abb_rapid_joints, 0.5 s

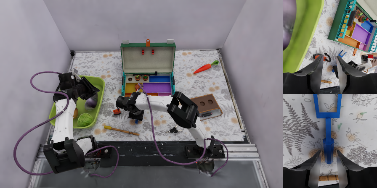R joints 65 123 92 -55 18 78, 194 63 24, 31 -9 -95, -24 -97 1, 27. L joints 13 61 52 -39 23 -30, 280 285 193, 69 -24 -68, 32 -75 58, 27. Camera -209 11 972, 51 3 -86, 1 -100 -3
T_ROB_R: MoveAbsJ [64.8,123.1,92.1,-55.2,17.6,78.3], vmax, fine, tool0;
T_ROB_R: g_MoveTo 26.9;
T_ROB_L: MoveAbsJ [13.4,61.1,51.9,-39.1,23.5,-29.5], vmax, fine, tool0;
T_ROB_L: g_MoveTo 26.8;

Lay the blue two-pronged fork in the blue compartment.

T_ROB_R: MoveAbsJ [65.2,121.1,97.8,-63.0,17.4,78.7], vmax, fine, tool0;
T_ROB_R: g_MoveTo 26.2;
T_ROB_L: MoveAbsJ [3.9,42.3,36.3,-34.9,15.3,-29.3], vmax, fine, tool0;
T_ROB_L: g_MoveTo 41.9;
